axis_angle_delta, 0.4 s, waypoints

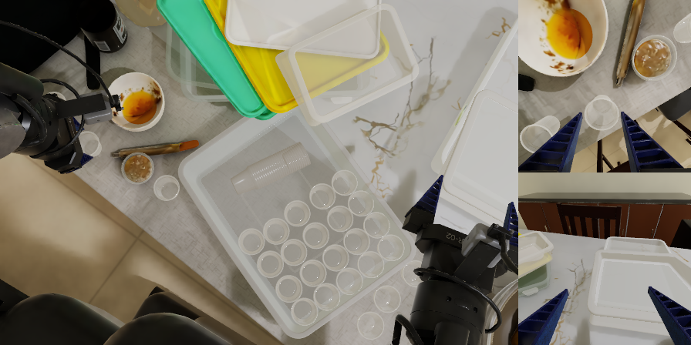R 444 -223 184, 96 14 -26, 15 -99 2, 103. L 227 358 47, 18 -15 -97, -65 -76 0, 52. Camera 200 -5 965, 14 8 -99, 51 -86 0

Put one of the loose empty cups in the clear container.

left position: 0.1 -0.1 -1.1; rotation: -0.63 -0.46 0.63 0.5; gripper: 4.4
